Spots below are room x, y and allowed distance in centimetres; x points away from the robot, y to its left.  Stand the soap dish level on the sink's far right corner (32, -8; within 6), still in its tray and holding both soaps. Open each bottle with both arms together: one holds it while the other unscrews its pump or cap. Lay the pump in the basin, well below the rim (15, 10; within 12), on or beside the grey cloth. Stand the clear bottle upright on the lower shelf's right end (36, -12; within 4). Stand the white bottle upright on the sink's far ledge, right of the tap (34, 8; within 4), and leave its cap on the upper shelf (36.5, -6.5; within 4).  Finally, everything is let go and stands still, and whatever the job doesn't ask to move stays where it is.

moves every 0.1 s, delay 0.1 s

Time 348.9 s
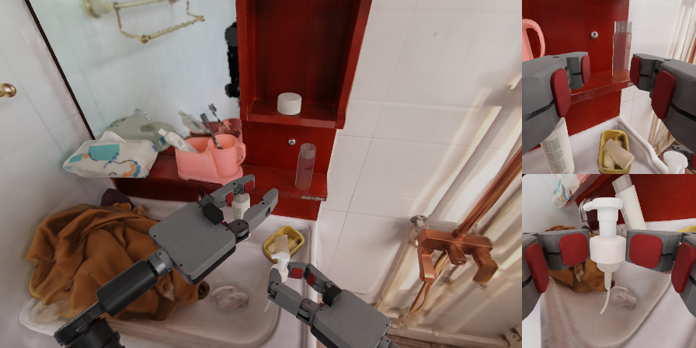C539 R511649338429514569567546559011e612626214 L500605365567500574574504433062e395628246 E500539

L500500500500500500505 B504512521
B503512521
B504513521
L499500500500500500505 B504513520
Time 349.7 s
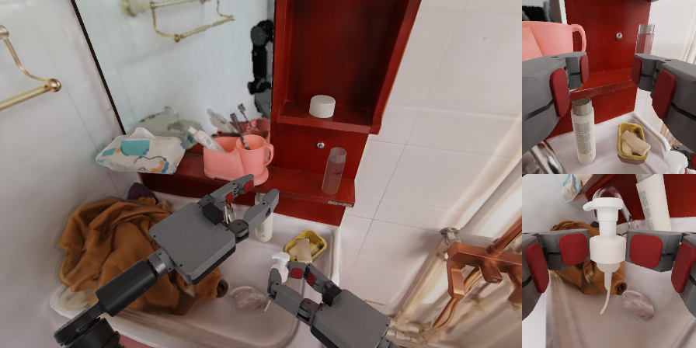C539 R507649341430514570567546558011e606625215 L497604368568500573573504432066e390628251 E500539

B503509515
L500500500500500500505 B502506509
hold
hold
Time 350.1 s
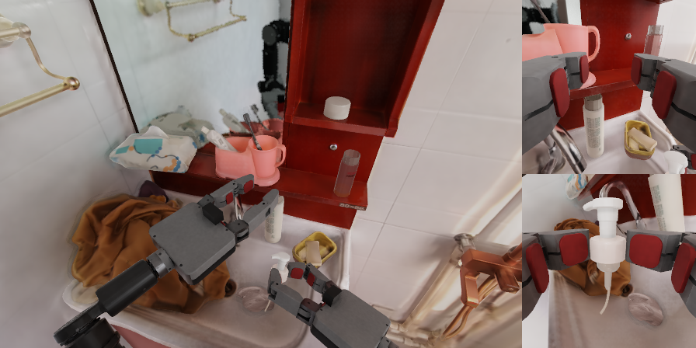C539 R511654335430514570567546558011e610630209 L500609362568500573573504432063e393633246 E500539

hold
hold
hold
hold
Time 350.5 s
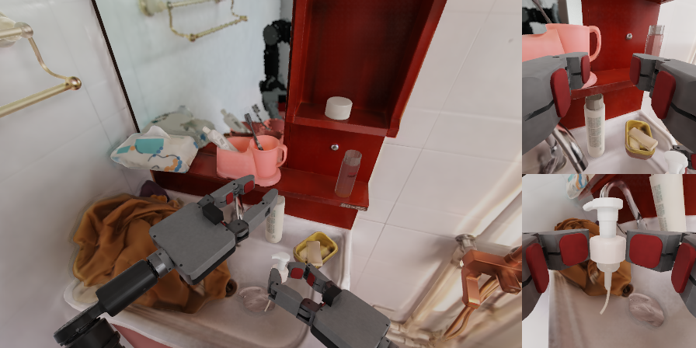C539 R511654335430514570568546558011e610630209 L501609362568500573573504432062e393633246 E500539

L500500500500500500505
hold
hold
L500501500500500500506
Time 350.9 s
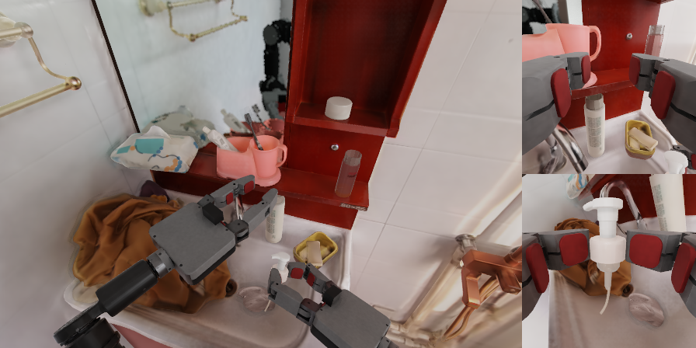C539 R511654335430514570568546558011e610630209 L501609362568500573573504432063e393633246 E500539

hold
hold
hold
hold
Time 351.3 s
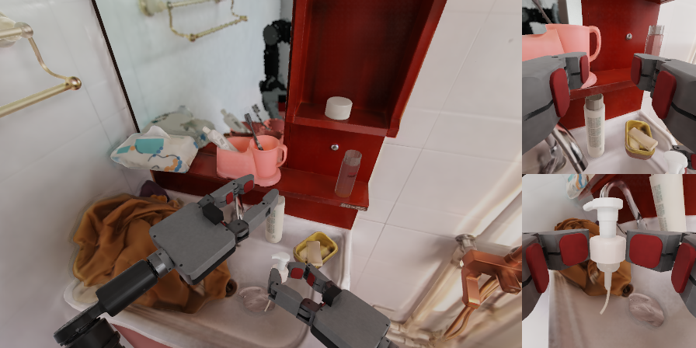C539 R511654335430514570568546558011e610630209 L501609362568500573573504432066e393633246 E500539

hold
hold
hold
hold
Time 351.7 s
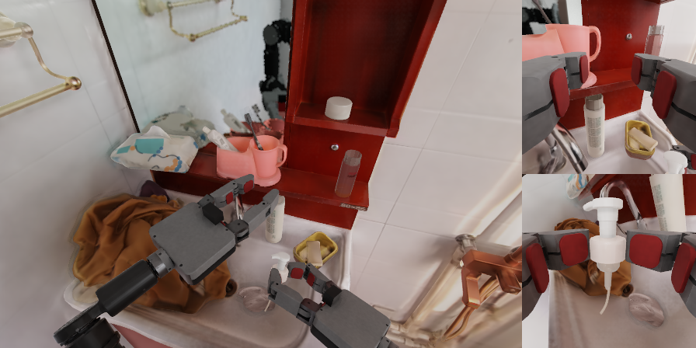C539 R511654335430514570568546558011e610630209 L501609362568500573573504432064e393633246 E500539

hold
hold
R500503503499501501495e498501502
R499510510496502501495e497503508
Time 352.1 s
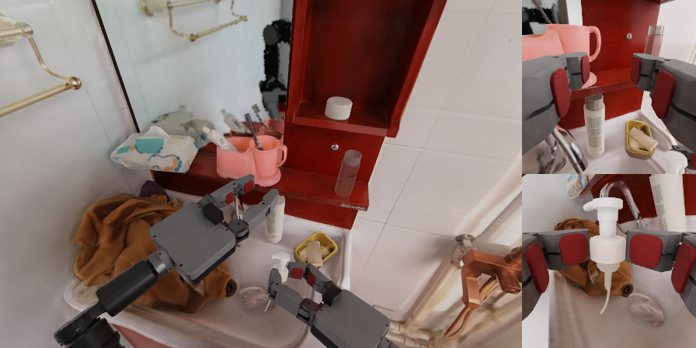C539 R511654336430514570568546558011e609630210 L501609362568500573573504432062e393633246 E500539

R497518518491503502495e496506518 L500500500500500500506
R494524524487504502495e495508526
R492531526485505501495e493508532
R490534525484505500495e492507536
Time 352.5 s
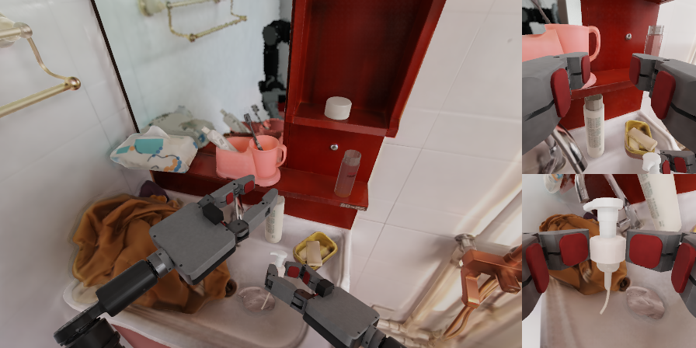C539 R510664343434524571569556545011e608633218 L501609362568500573573504432063e393633246 E500539

R490535522484504499495e492505538
R490533517484504499495e492503537
R492531512485504497495e492501534
R495526508488503496495e493499530 L500500500500500500506
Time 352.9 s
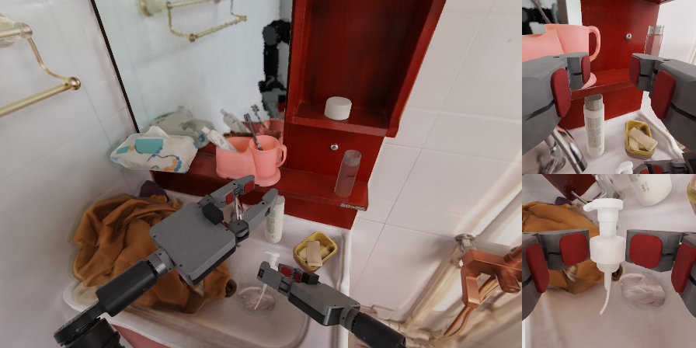C539 R506680351440543568573563525011e604634232 L501609362568500573573504432064e393633246 E500539

R497518505491502497495e495499523
R499511503495501498495e497499514
R499503502e499500505 L500500500500500500505
hold
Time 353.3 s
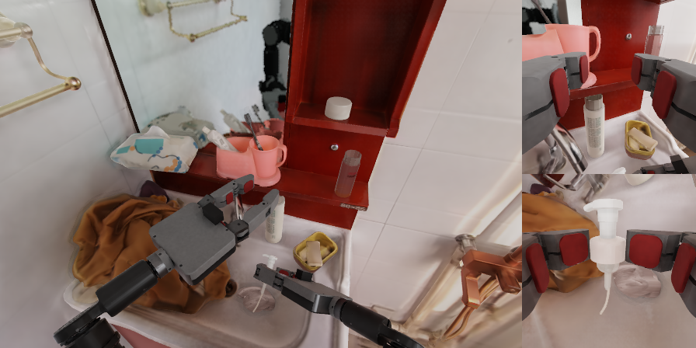C539 R506687353444552564576563516010e602634241 L501609362568500573573504432066e393633246 E500539

hold
hold
hold
hold
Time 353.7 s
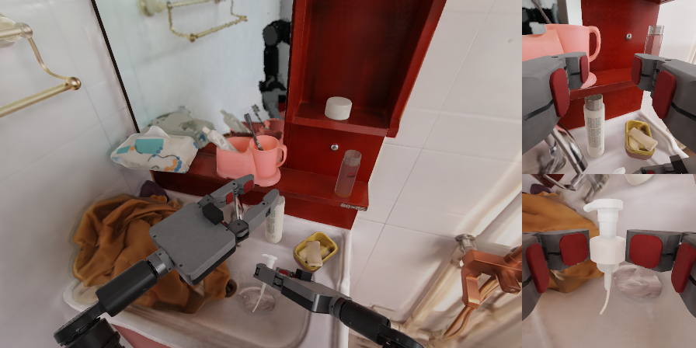C539 R505687353444552564576563516010e602634241 L501609362568500573573504432064e393633246 E500539

hold
L500500500500500500505
hold
hold
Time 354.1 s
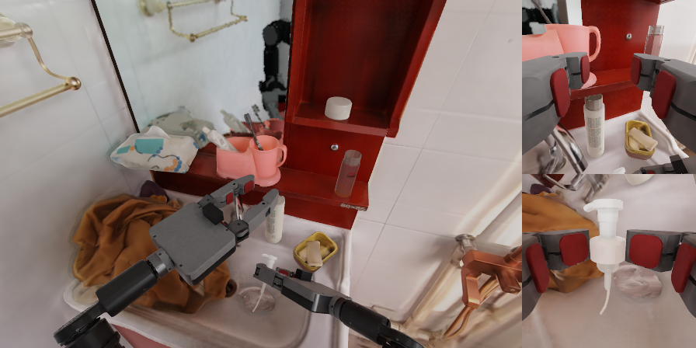C539 R505687353444552564576563516010e602634241 L501609362568500573573504432062e393633246 E500539

L500501500500500500506
hold
hold
L500500500500500500505
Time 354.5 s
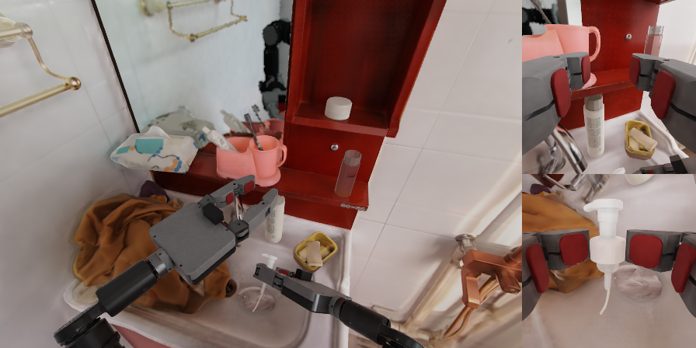C539 R505687353444552564576563516010e602634241 L501609362568500573573504432063e393633246 E500539

hold
hold
hold
hold
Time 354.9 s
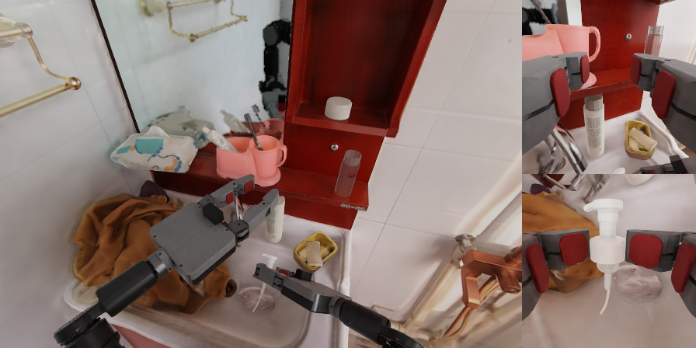C539 R505687353444552564576563516010e602634241 L501609362568500573573504432065e393633246 E500539

R500503501498502501495e496500502
R500511505491505502495e491499511
R499520508484509503495e484496524 L500500500500500500505
R495522507479512504495e479493533
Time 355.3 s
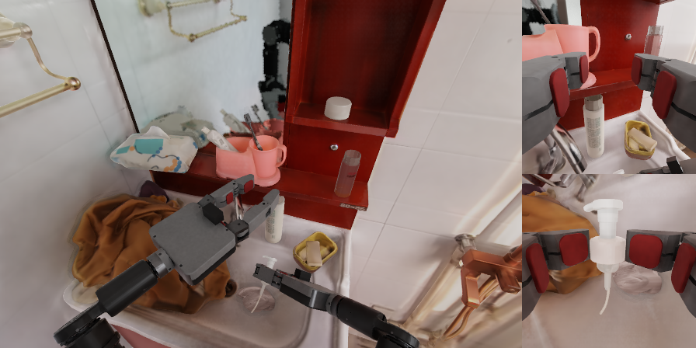C539 R506691354446558561576565505010e599633245 L501609362568500573573504432065e393633246 E500539

R491522500475513504495e476488538
R487517493473513504495e474484540 L500500500500500500506
R486511485474512502495e475481538
R487504480478509500496e478481532
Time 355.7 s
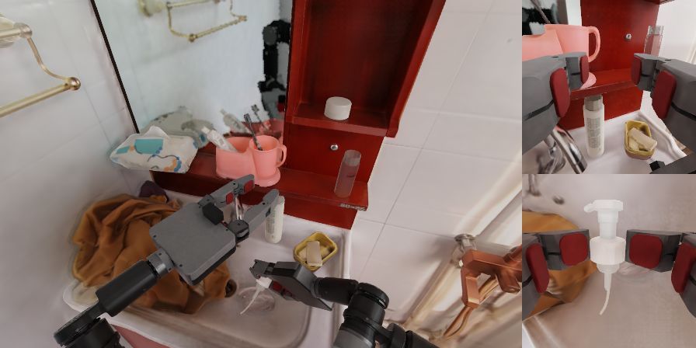C539 R503701352454576545569563465010e590628259 L501609362568500573573504432063e393633246 E500539

R490500481484506499496e483484524 L500500500500500500505
R494498488490504499496e490489514
R498498496497501500496e496496506
hold
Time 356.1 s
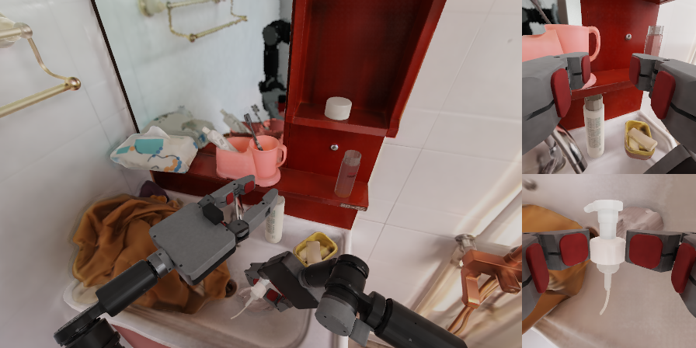C539 R499701346458585532566553447010e583623268 L501609362568500573573504432062e393633246 E500539

hold
hold
hold
L500500500500500500505
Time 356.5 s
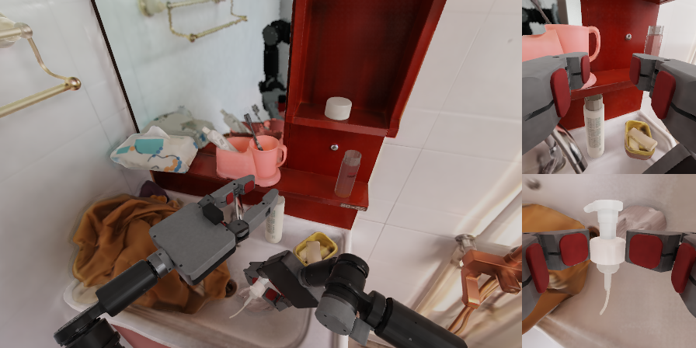C539 R499700346457584532566554447010e583622268 L501609362568500573573504432064e393633246 E500539

hold
hold
L500501500500500500506
hold
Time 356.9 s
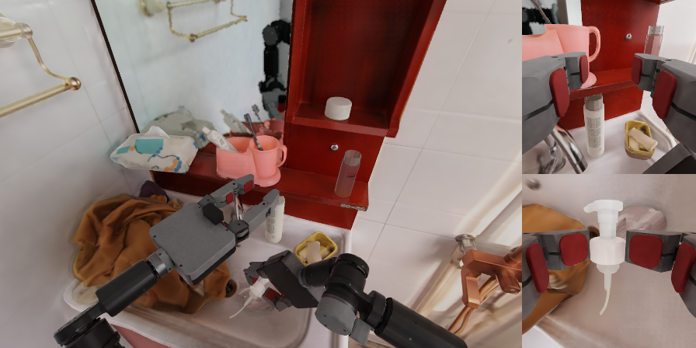C539 R499700346457584532566554447010e583622268 L501609362568500573573504432066e393633246 E500539

hold
L500500500500500500505
hold
hold
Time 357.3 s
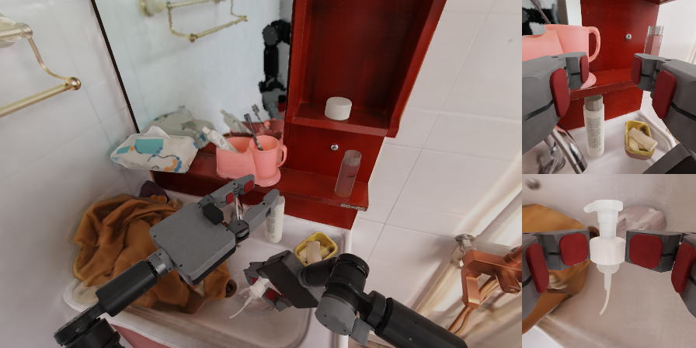C539 R499700346457584532566554447010e583622268 L501609362568500573573504432063e393633246 E500539

hold
hold
hold
hold
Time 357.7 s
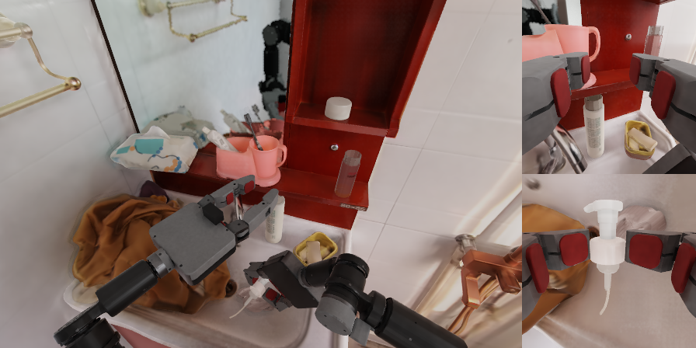C539 R499701346457584532566554447010e583622268 L501609362568500573573504432062e393633246 E500539

hold
hold
hold
L500500500500500500506
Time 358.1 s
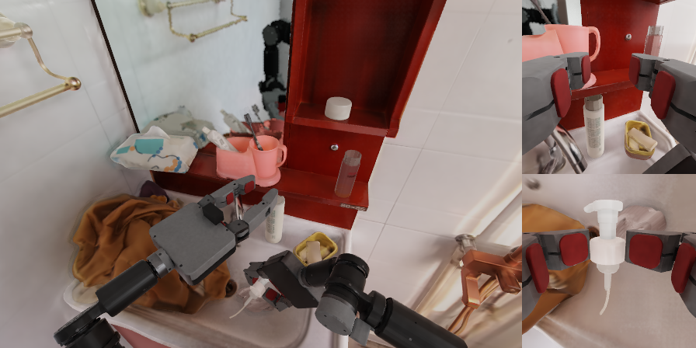C539 R499701346457584532566554447010e583622268 L501609362568500573573504432063e393633246 E500539

hold
hold
L500500500500500500506
hold
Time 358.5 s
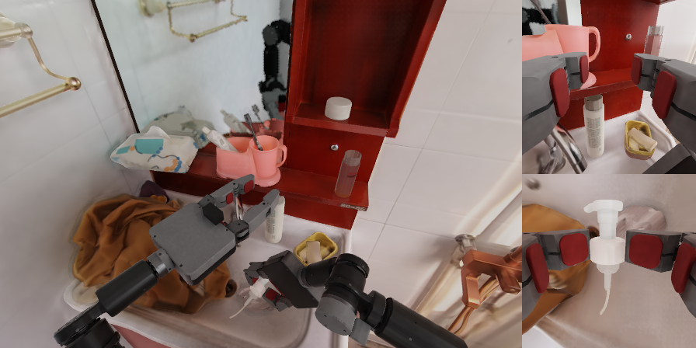C539 R499701346457584532566554447010e583622268 L501609362568500573573504432066e393633246 E500539

hold
L500500500500500500505
hold
hold
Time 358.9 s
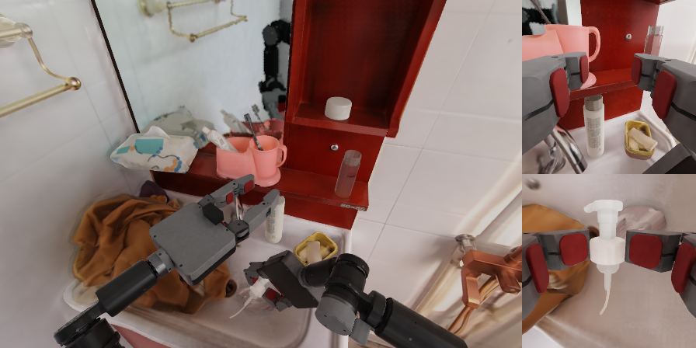C539 R499701346457584532566554447010e583622268 L501609362568500573573504432064e393633246 E500539

hold
hold
hold
hold
